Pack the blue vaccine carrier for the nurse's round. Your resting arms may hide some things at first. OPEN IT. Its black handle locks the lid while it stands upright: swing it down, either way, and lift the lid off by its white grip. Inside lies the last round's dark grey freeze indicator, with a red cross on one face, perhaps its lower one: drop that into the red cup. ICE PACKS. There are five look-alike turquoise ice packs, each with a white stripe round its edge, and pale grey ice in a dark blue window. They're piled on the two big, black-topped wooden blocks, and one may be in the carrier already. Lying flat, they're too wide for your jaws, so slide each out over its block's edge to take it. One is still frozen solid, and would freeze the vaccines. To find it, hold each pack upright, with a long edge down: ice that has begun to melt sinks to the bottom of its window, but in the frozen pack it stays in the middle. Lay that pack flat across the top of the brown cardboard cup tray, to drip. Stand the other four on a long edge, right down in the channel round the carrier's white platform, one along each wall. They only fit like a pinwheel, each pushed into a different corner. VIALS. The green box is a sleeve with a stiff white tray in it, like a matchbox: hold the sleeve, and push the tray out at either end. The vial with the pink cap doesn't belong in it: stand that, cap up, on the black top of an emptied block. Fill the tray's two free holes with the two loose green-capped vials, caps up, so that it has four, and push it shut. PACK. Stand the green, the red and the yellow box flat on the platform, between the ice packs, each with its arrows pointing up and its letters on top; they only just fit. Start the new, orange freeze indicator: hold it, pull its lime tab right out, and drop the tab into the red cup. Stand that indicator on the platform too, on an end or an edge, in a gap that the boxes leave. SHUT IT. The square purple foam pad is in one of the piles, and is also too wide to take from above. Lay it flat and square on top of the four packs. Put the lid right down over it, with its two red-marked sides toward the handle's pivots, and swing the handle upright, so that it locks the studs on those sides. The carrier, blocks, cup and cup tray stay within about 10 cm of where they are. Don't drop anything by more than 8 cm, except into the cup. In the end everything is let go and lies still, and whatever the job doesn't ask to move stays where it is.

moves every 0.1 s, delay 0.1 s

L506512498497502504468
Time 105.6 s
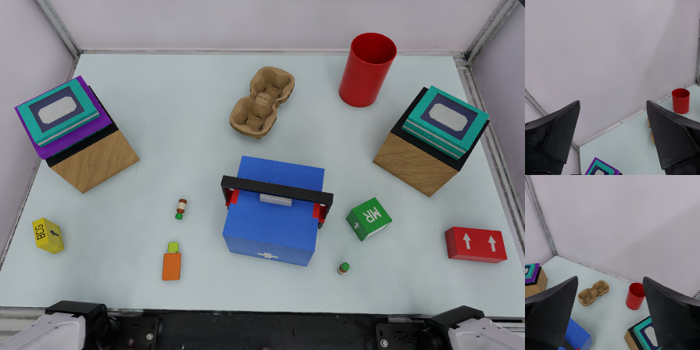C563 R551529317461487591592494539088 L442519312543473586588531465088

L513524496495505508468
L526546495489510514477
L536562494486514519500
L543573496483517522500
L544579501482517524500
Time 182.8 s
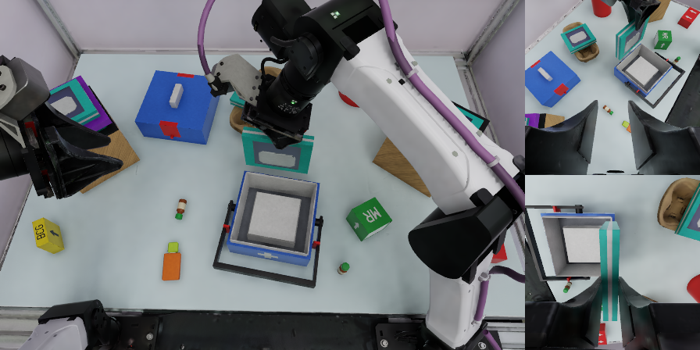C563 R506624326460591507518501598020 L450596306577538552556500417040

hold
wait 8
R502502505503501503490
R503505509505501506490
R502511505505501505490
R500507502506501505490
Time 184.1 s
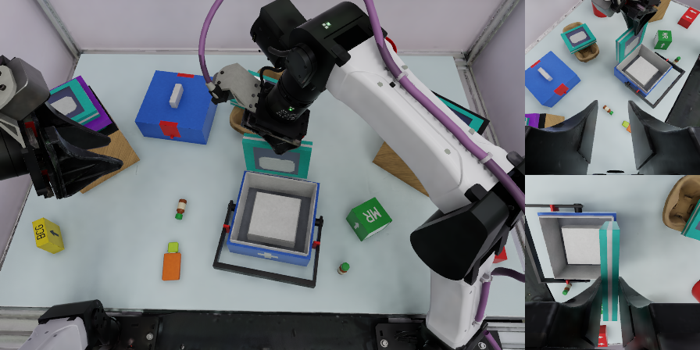C563 R506631326461592505519503598020 L450596306577538552556500417040

R498499499507501505490
R497498495506501504490
R498497493504500503490
R499498490502500502490
R499494492
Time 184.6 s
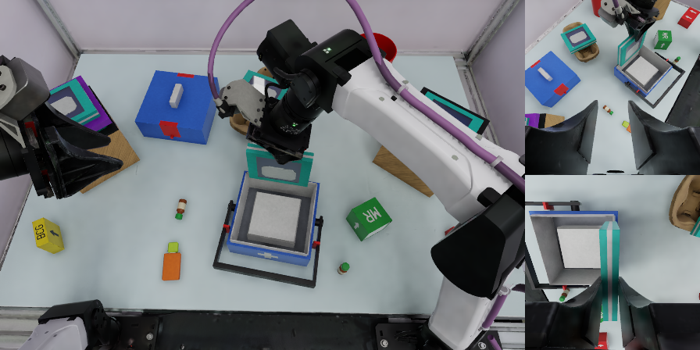C563 R506635324459591506519502598020 L450596306577538552556500417040

R499492494
R500490495
R500490495
R500490495
R500490495
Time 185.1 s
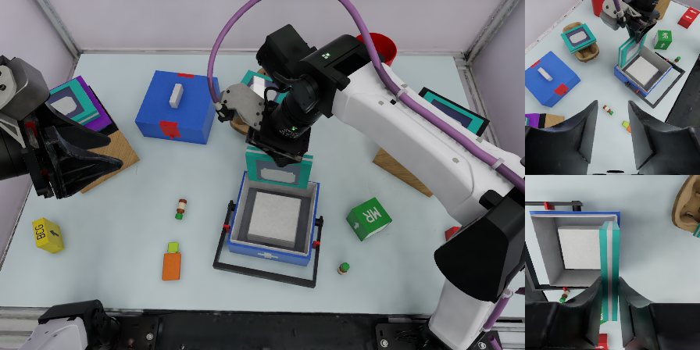C563 R506636324459591507518501598020 L450596306577538552556500417040

R500491496
R500492498
R501496500
hold
R500502501
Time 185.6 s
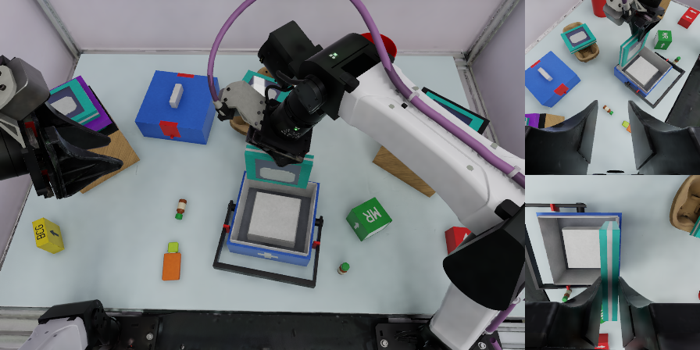C563 R506633322457590508519500598020 L450596306577538552556500417040

R500503501
R500502501
R500502501
R500502501
R500502501
R500502501
R500502501
R500502501
R499505503501500500490
R497508504503500501490
R497517505502500501490
R498524504
R496522505502500501490
R494519507
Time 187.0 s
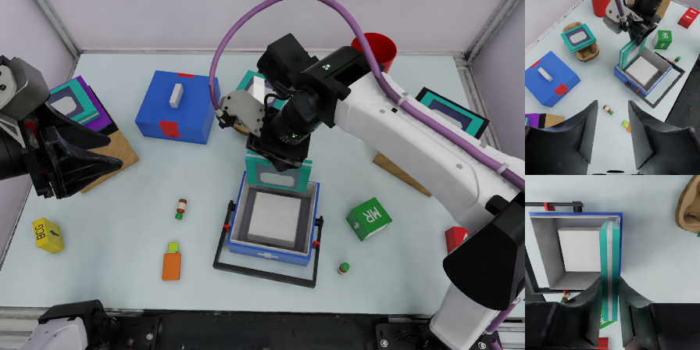C563 R506639322458591507519501598020 L450596306577538552556500417040

R492519508503501502490
R492524508503501502490
R493531507
R495534506
R497528504501500500490
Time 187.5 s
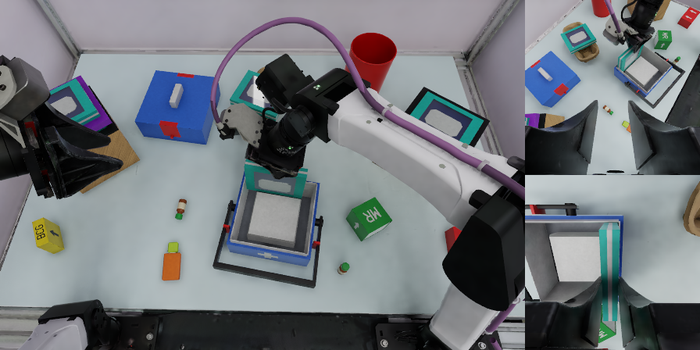C563 R505648323457590508519500598020 L450596306577538552556500417040

R499521503
R499513503
R499510502
R499507502
R499506502
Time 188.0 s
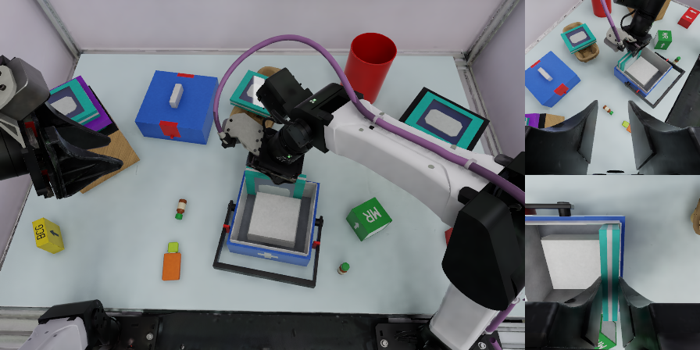C563 R505653323457590508519500598020 L450596306577538552556500417040

R499506502
R499506502
R499505502
R499504502
R499503502
R500502502
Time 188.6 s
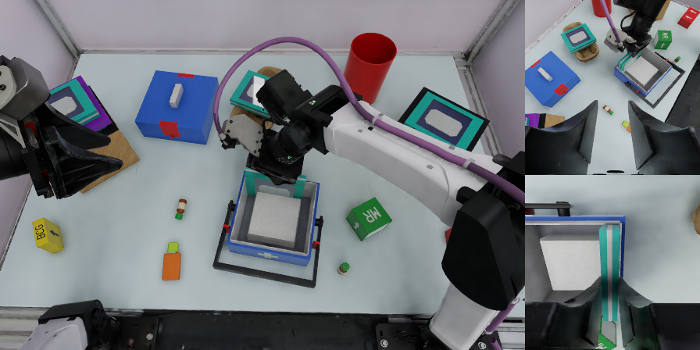C563 R505654323457590508519500598020 L450596306577538552556500417040

R500501502
R500501502
R500501502
R500501502
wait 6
R499501501500500499515
R499501501500500499515
R499501501500500499514
R502498497
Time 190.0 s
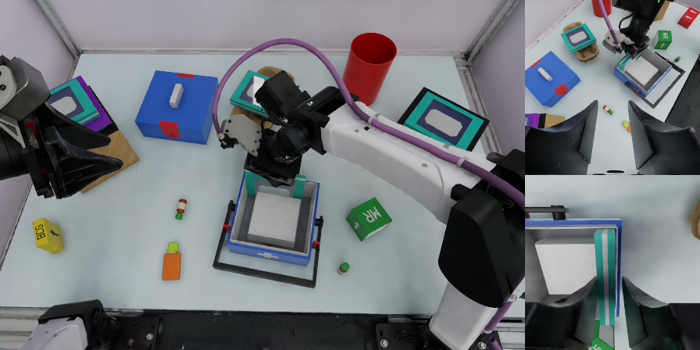C563 R504656325457590510519498598033 L450596306577538552556500417040

R504494494
R503494494
R503494494
R503490495
R501486497
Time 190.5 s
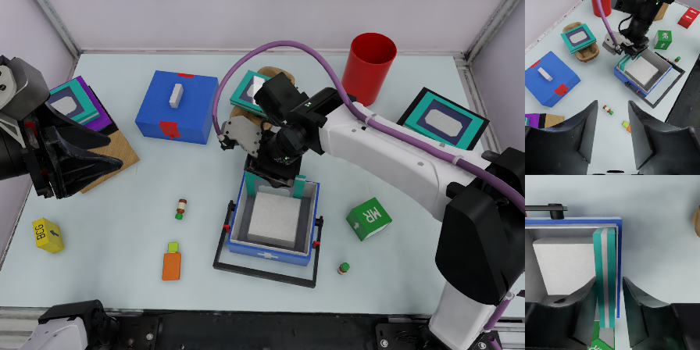C563 R505656324459591509519500598033 L450596306577538552556500417040

R502477497
R503470495499500500500
R503462494
R503454495
R502460496
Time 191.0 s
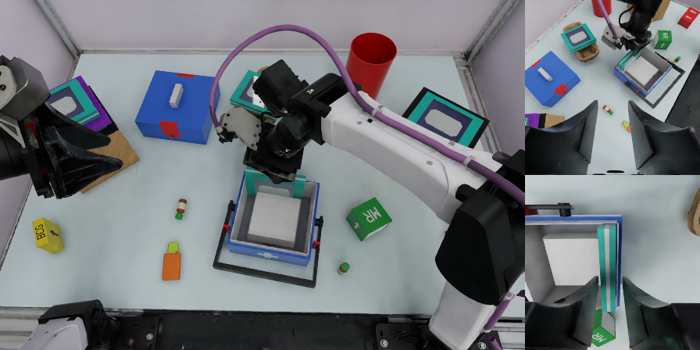C563 R505648324459591508519500598033 L450596306577538552556500417040

R502470496500500501500
R503485495
R504494495
R502495496
R501494498
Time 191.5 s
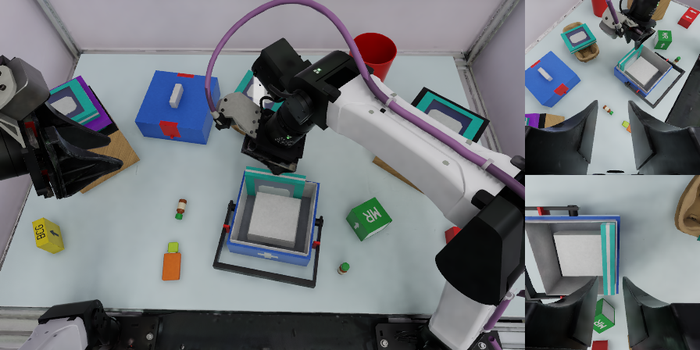C563 R505641324459591508519500598033 L450596306577538552556500417040

R500494499
R500494499
R500494499
R500494499
R500494499
R499494499
R499496500
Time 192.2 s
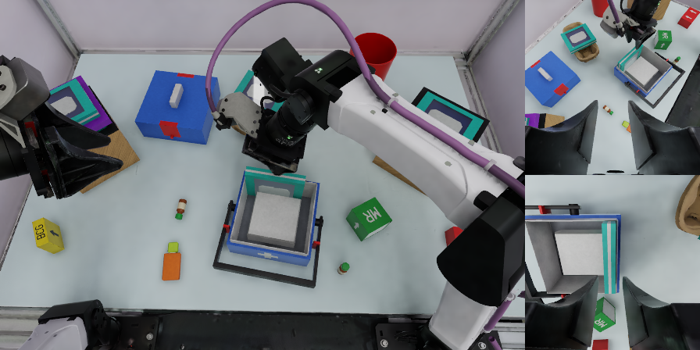C563 R505640323459591508519500598033 L450596306577538552556500417040

hold
hold
hold
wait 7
R512493504500507499510
R523485508500515499510
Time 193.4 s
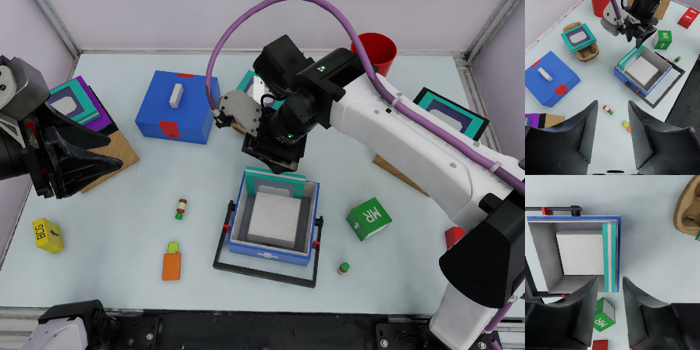C563 R505639323458590509519500598035 L450596306577538552556500417040

R544474516500528499507
R563464524501539499500
R577461531502547500500
R582464532502551499500
R583477531500552498500
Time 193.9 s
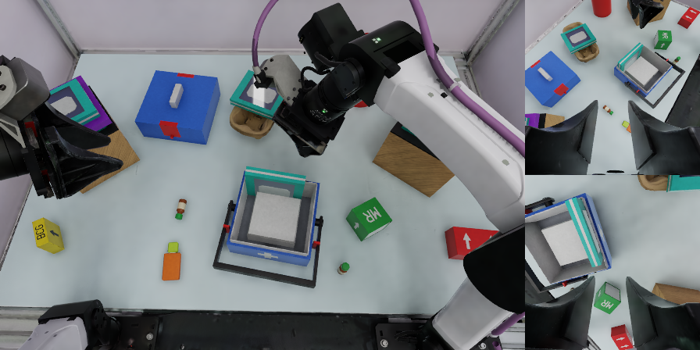C563 R522629331462590522552501585043 L450596306577538552556500417040

R582487530498553497500
R583494530497553497500
R585494530498554498500
R586496531499554498500
R586502532498555497500
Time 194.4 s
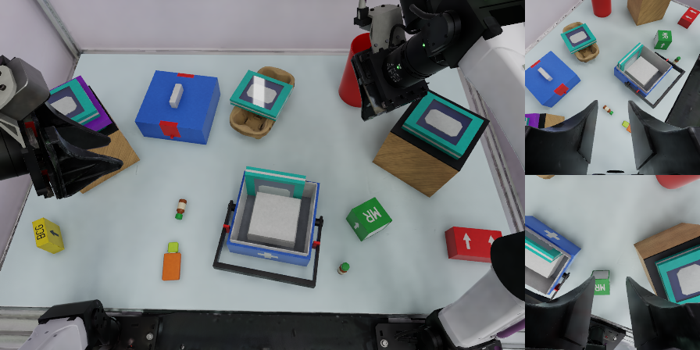C563 R553620342481589541593502538043 L450596306577538552556500417040

R585511532497555497500
R585517532496555498500
R584522530496553498500
R583523529497552498500
R572526524497545498500
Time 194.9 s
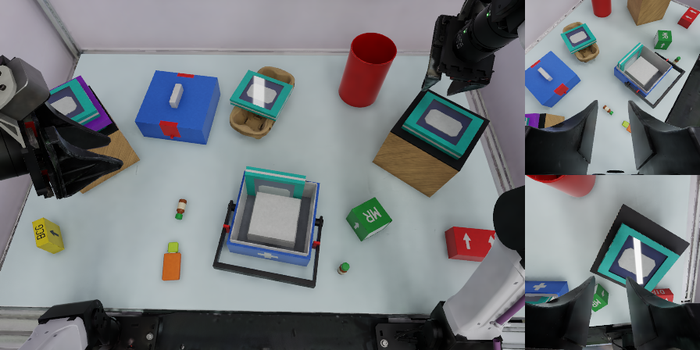C563 R587621356511589544595504469043 L450596306577538552556500417040

R562527520497539498500
R543526513496527497500
R530522509496518497500
R519517504496511497500
R513512501497507496500
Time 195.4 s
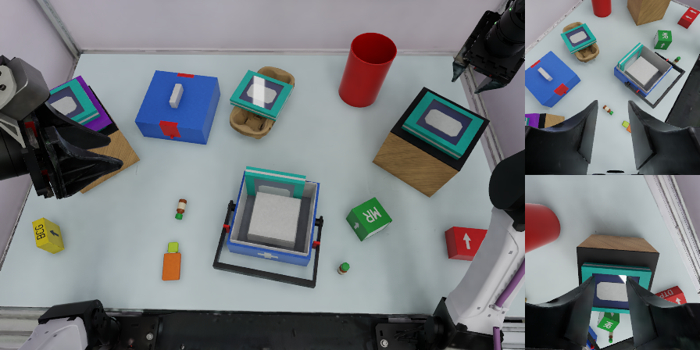C563 R601627362522590537581505442043 L450596306577538552556500417040

R512510500497506496500
R512511499497505496500
R511511499497505496500
R512511499497504496500
R510511500497504496500
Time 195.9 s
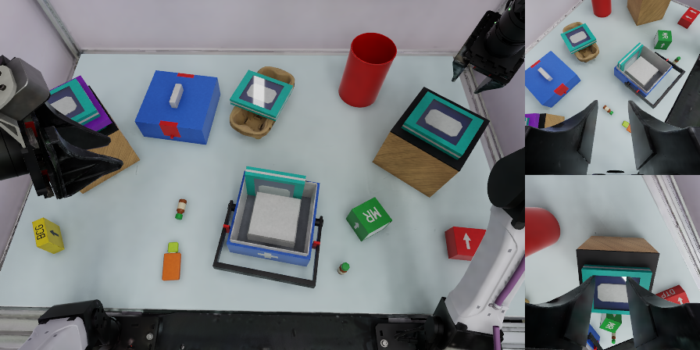C563 R602627362523590537580504440043 L450596306577538552556500417040

R508511500497503497500
R505510501497501498500
R502507501
R500503500
hold
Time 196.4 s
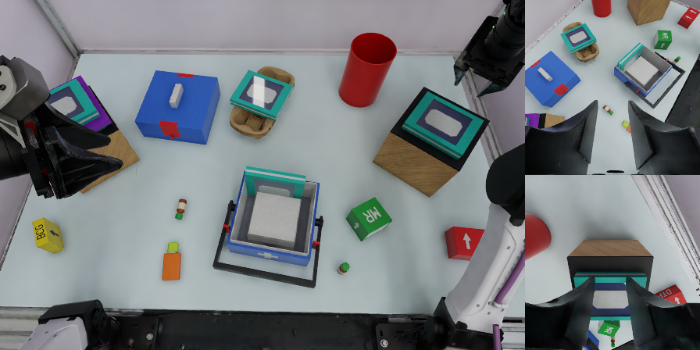C563 R604630362527590533578499437043 L450596306577538552556500417040

R499498500
R499498500
R499497500
R499497500
R499497500
R499497500
R499497500
R499496500
R499496500
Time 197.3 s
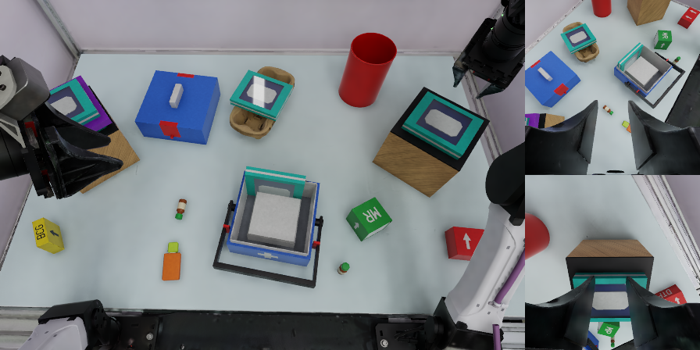C563 R604631362527591532578499437043 L450596306577538552556500417040

R499496500
R501500506504500500500
R503505511506499499500
R503514511506500499500
R503516511506500499500
R497512504506501500500
R491506497506501500500
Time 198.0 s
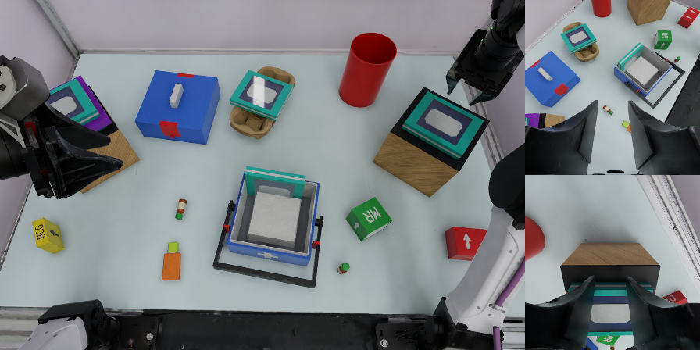C563 R605638363527591532578499438043 L450596306577538552556500417040

R484499488505501500500
R480491483506501500500
R477489480505501500500
R474493477
R477498479500500501500
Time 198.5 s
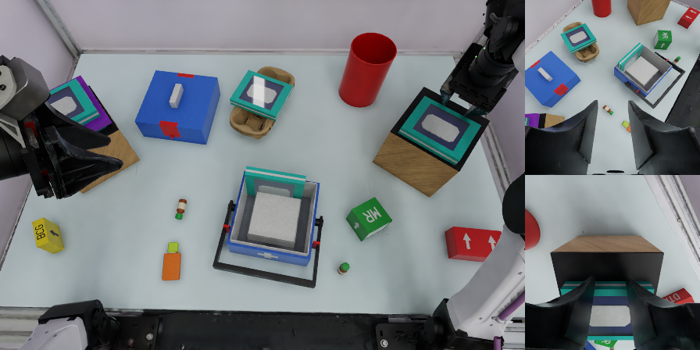C563 R601640356528589536578501438043 L450596306577538552556500417040

R480504480497500501500
R486506486496501501500
R490508489496501501500
R491507491496501501500
R492506491496501501500
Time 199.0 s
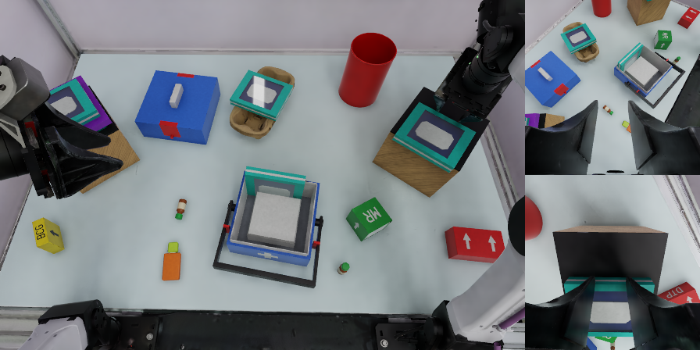C563 R597639353528589537578501438043 L450596306577538552556500417040

R492505492496500502500
R492505492496500502500
R492504492496500502500
R493504492497500502500
R495504493497500501500
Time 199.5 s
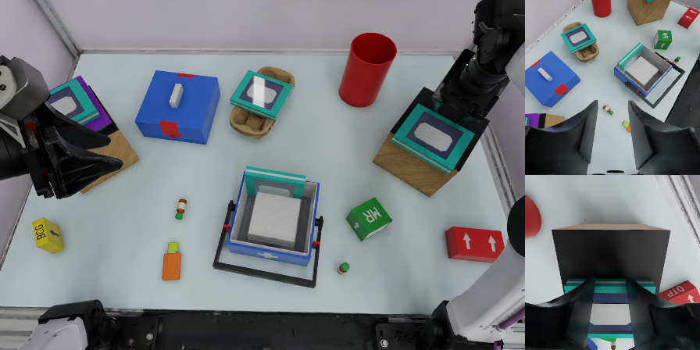C563 R596639352528589536578501437043 L450596306577538552556500417040

R497503495
R499501498
hold
hold
R501499502
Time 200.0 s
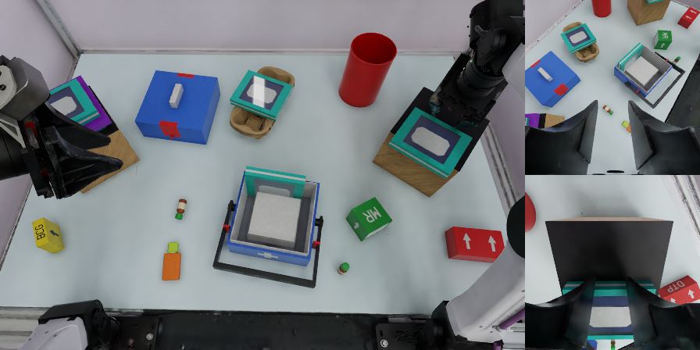C563 R595640350527590533578500437043 L450596306577538552556500417040

R501499502
R501499502
R501499502
R501499502
R501499502
R501499502
R504484500500499499500
R508469498499499498500
R506451498501494490500
R504441501504488481500
R495454493506478465500
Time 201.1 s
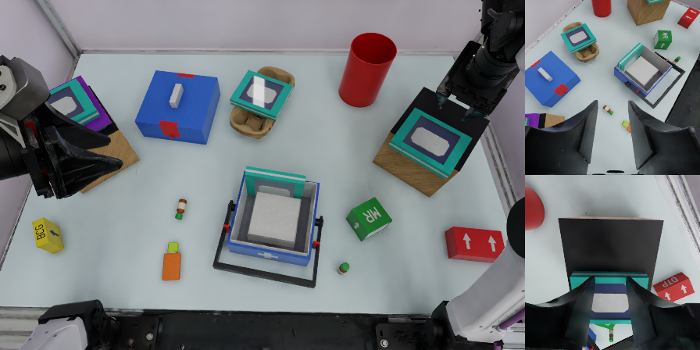C563 R595631350528589536580499440043 L450596306577538552556500417040

R487460485508470452500
R480466476511464444500
R481465478515463441500
R484469483517464441500
R483474485517465441500
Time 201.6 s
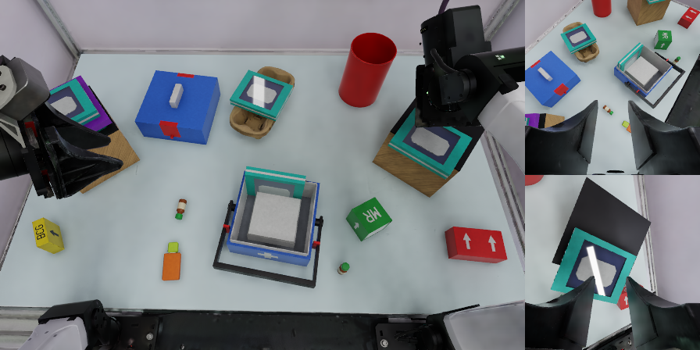C563 R582624337545569557589457482043 L450596306577538552556500417040

R480478484517466442500
R477478482518466443500
R473482479521466447500
R470485477522466451500
R481503487519475463500
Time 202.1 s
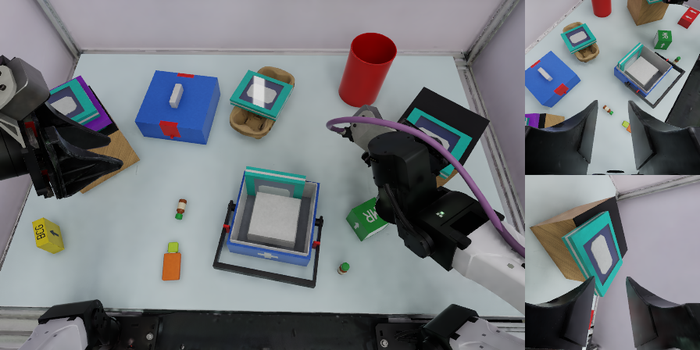C563 R570629324533530590537409517043 L450596306577538552556500417040

R492520495515482473500
R504522503510493484500
R507517507506499493500
R504497509508501500500
R502488506509502505500
